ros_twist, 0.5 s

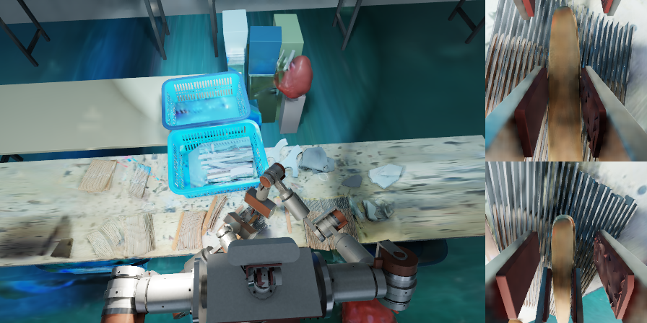R 379 -31 78, -15 13 -98, -68 -74 0, 36. L 343 8 59, 37 -38 -85, -71 -70 0, 21. Camera -82 42 1402, 51 -1 -86, -6 -100 -2

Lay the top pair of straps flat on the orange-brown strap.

right_twist: {linear: {x: -0.009, y: 0.015, z: -0.006}, angular: {x: 0.01, y: 0.02, z: -0.06}}
right_gripper: {position: 0.036}
left_twist: {linear: {x: 0.000, y: 0.000, z: 0.000}, angular: {x: 0.00, y: 0.00, z: 0.00}}
left_gripper: {position: 0.015}
